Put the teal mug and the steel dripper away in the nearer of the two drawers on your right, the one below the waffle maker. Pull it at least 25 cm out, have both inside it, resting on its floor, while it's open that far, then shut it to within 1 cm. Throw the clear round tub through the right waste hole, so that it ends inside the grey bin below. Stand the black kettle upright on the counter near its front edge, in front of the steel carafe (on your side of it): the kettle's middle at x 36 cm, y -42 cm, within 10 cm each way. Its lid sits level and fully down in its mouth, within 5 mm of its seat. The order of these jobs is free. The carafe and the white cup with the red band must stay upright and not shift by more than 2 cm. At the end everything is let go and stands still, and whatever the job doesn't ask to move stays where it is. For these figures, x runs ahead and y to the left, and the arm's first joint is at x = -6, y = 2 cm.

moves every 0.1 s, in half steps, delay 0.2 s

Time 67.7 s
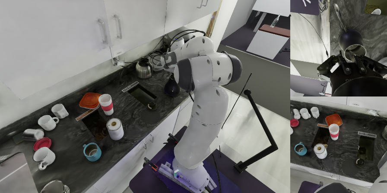C547 R567676462521597507425512565035e551572345

R417478428489492505510
R390504407488488508510
R369526392485482513514
R361534386484478517506
R368542386485478519511
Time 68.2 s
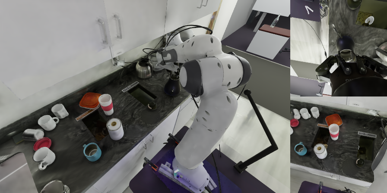C547 R553668456518598507422510562045e554569337

R375548390488480522506
R384566385490482522508
R391582381491482521500
R401596380492486517500
R411604384492488515500
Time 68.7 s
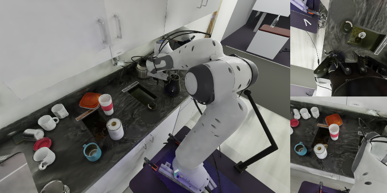C547 R528676439508600503414505550058e555567330

R436596408493494510500
R457584431494496508500
R480556460495500505500
R493534477495502505500
R499520488495502504500
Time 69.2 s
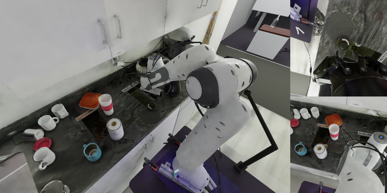C547 R514692423502600502410501543060e555567328

R498512492495502504500
R500510492494502502500
R500512492494502502500
R500510492
R500510494
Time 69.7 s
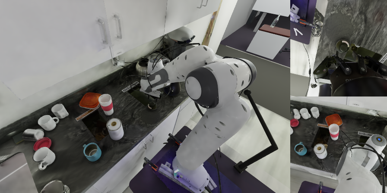C547 R513694422500600502410499544060e554567328

R501506498
hold
hold
hold
R500496500
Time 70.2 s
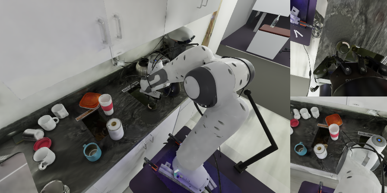C547 R513696421500600500411500545060e554567329

R500496500
R500496500
R500496500
R500496500
hold
hold
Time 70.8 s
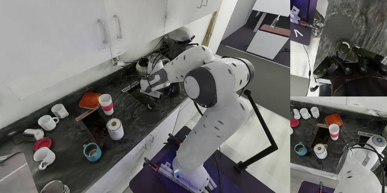C547 R514696421500600500410500544060e554567329

hold
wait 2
R501518502
R503536503
R503554503
R502568506
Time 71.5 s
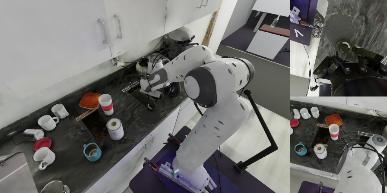C547 R514696421500600500410500544060e553567330

R502572508
R502572506
R502552506
R499534504
R499518504
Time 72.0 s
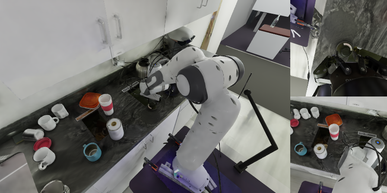C547 R514705421501600498410501544060e549568334

R497510503
R497508503505500503460
R497508503505500503460
R498510501503500503460
R499508498502500501460
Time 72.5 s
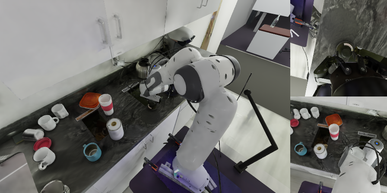C547 R514707421501600499410501544053e547569336

R499506498500500500462
R501506498500500500462
R503508497500500500462
R503506497
R503506497
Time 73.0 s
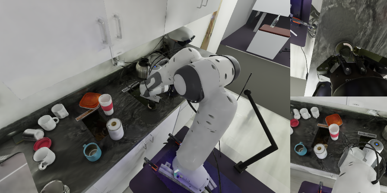C547 R514708422500600500410500544038e547569336

R503506495
R503506495
R503506495
R503506495
R503506495
R503506495
R503506495
R503506495
R503506495
R503506495
R503480495
R503454495
R516412512
R529372529498504499490
R555344563498510499490
R578332590499514498490
R597336606499522496490
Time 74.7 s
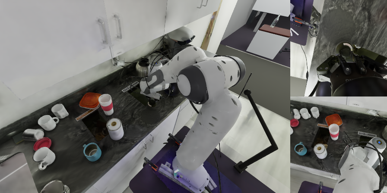C547 R514700424498600500410498544038e550568333

R606346609496526495490
R614356603496536493490
R617362596496542493490
R627388603494550493490
R636412611494558493490
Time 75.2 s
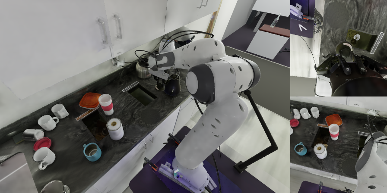C547 R530672442496600502418496557038e556567331

R633448616492554494490
R627474618491546492490
R594500596491534492490
R565516575491524492490
R534512546492514494490
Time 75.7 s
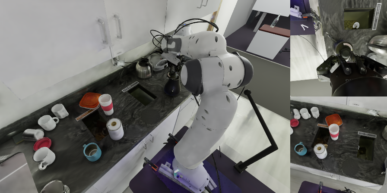C547 R554660460497600503438496578038e555570340

R517500524493510496490
R510486512495506497490
R507478504495506497490
R508476500496506499490
R508478498496506499490
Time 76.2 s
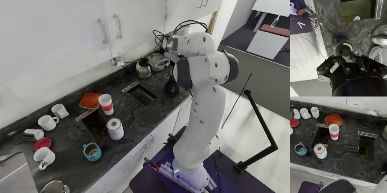C547 R559665468499600502442498582038e551574349

R508484498496504499490
R504492499
hold
hold
R500504500
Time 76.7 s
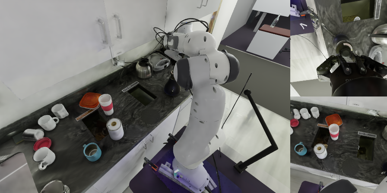C547 R560661468499600500444499583038e552574349

hold
hold
hold
hold
R502510499
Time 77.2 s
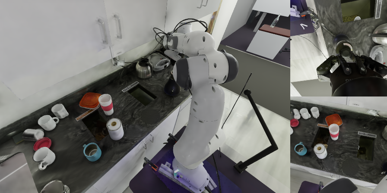C547 R560662468499600500444500583038e551574350

R504520501
R504530501
R502538501
R501538502
R499536502
R499534502
R496532501
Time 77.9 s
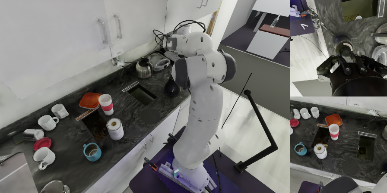C547 R561666468500600498445502583038e551575352

R496526501
R496518501
R496512501
R496510501505498503490
R496508501505498503490
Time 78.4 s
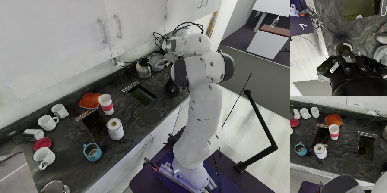C547 R561669468501600497445503583038e550576353

R496508501505498503490
R496508499
R497504497
R499504496
R498504494
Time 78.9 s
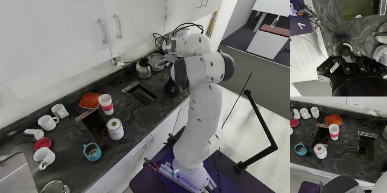C547 R561670469500600499445501584038e550576353

R499502496
R499502496
R499502496
R499504496
R499504496
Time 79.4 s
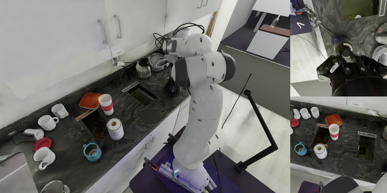C547 R561670468500600500444500583038e551575352

R499502496500500500518
R499500498500500500518
R499500498500500500518
R501494502499500498512
R502464506
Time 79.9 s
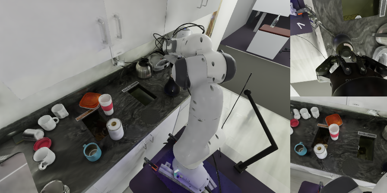C547 R561671467499600499444500583049e551575352

R503438510
R510422497504500499500
R518414482
R548422441502498501495
R575434404504498505495
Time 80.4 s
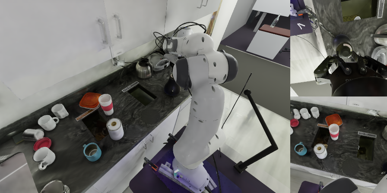C547 R560667467498600501444498583056e552574349

R609458378505496511492
R628472366507494517500
R633488398512492520494
R631500436514492521500
R622514498515492525495
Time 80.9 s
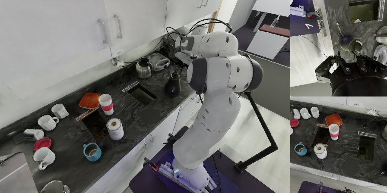C547 R576660452491600502443493582047e561568336

R618524550516492527500
R618534600517492524494
R624540635518492520500
R622550659518492518492
R620560672518492518500
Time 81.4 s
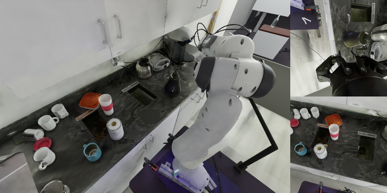C547 R597663450470594514444470577040e566570337

R614574675516492514493
R609586673518492512500
R603602651518492505493
R596614633518492503500
R585630586518494497494
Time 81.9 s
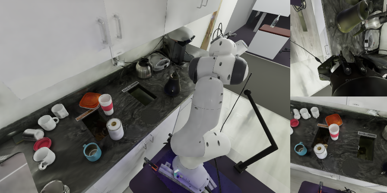C547 R617675475458586529450451571031e572586365

R576640549519496495500
R562648505520498488500
R551650475519498486500
R532650445518498484500
R517650429516498485500
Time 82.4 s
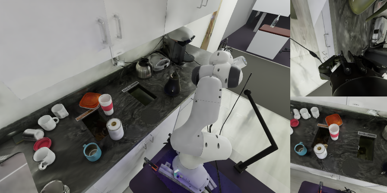C547 R633702484458582540449443564025e582603378

R501642429513498488500
R488636437512498490500
R479608469509498493500
R475584499507498496500
R484546517505496495500
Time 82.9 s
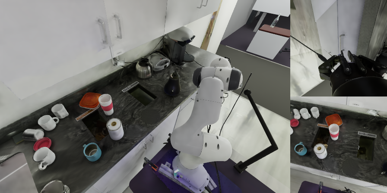C547 R635732470464580548447440560025e585607379

R494518523503496495500
R504500522
R508494523
R510494522
R510494522
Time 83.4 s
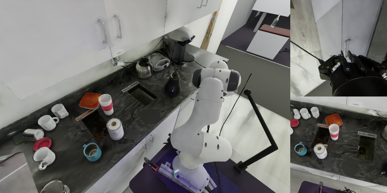C547 R631741468464579549446440559025e586611381

R507496519
R506500513
R504506505
R502508501
R501508498
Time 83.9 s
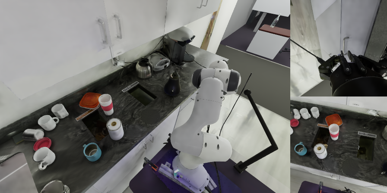C547 R632739471464579550445439557025e586611381

R499504498
hold
hold
hold
hold
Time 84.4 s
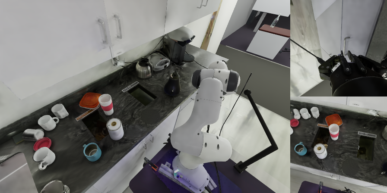C547 R632740471465579549445440557025e586612382

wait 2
R491514511
R484528525
R478540533
R478550540
R480552539
